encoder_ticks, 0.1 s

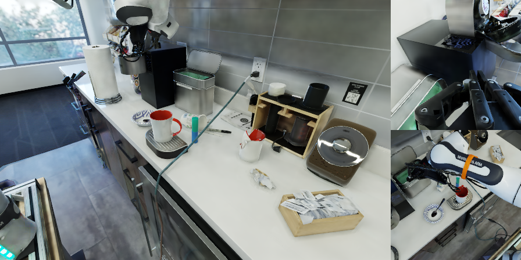R joints -6 11 20 -94 52 129 6, 694 277 376, 32 75 -58, 18 56 81, 8. Camera 241 -588 511, 53 66 -54, 78 -62 1
1978,2171,2275,974,2638,3520,2111,8

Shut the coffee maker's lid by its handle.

2003,2242,2302,1044,2698,3597,2108,6
